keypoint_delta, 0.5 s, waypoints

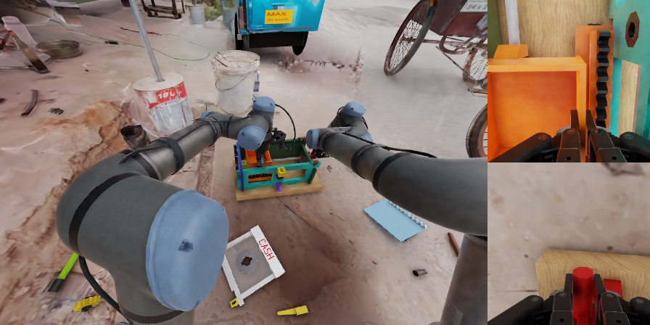R 355 660 627, -18 97 15, 11 17 -98, 20. L 57 605 520, 0 100 0, 11 0 -99, 7. Camera 750, -2 75 66, 100 3 0

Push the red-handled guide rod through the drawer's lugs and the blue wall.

R504509470494481535490483577 L500500500499500507500500494
